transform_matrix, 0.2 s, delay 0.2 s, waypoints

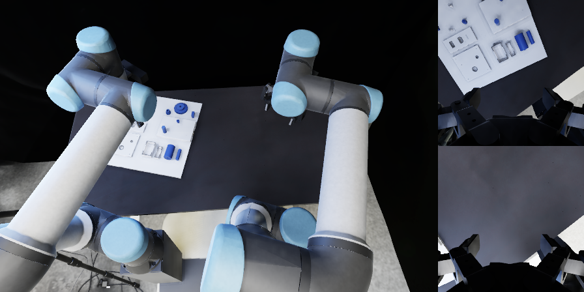R 339 -233 303, 4 -2 -100, -67 -75 -1, 82. L 353 242 309, -3 0 -100, -65 -76 1, 84. Camera -166 -8 1007, 49 -3 -87, -6 -100 0
right matrix: 0.745 -0.666 0.040 0.339 -0.666 -0.746 -0.018 -0.233 0.042 -0.013 -0.999 0.303; gripper: 0.082
left matrix: 0.761 -0.648 -0.028 0.353 -0.648 -0.761 0.004 0.242 -0.024 0.015 -1.000 0.309; gripper: 0.084

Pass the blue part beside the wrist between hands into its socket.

right matrix: 0.833 -0.503 0.231 0.413 -0.496 -0.863 -0.091 -0.116 0.246 -0.039 -0.969 0.225; gripper: 0.032
left matrix: 0.867 -0.435 -0.243 0.483 -0.427 -0.900 0.088 0.225 -0.257 0.028 -0.966 0.235; gripper: 0.032
